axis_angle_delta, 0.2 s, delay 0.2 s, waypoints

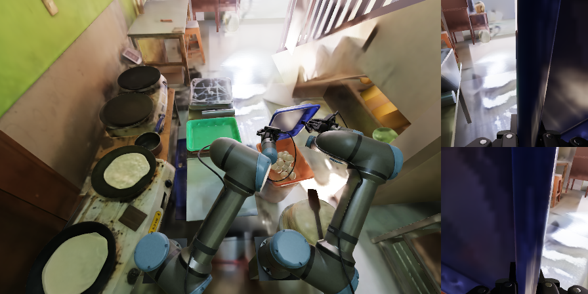R 738 -545 198, 76 58 -31, 63 -77 9, 17. L 685 -302 196, 93 -20 -31, -24 -97 -9, 18. Camera -122 0 1053, 62 -1 -79, -2 -100 -1

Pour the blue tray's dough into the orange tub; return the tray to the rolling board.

right position: -1.6 -0.4 0.4; rotation: 0.41 -0.91 0.02 2.7; gripper: 0.0
left position: -1.6 -0.4 0.2; rotation: 0.34 -0.92 -0.17 2.9; gripper: 0.0
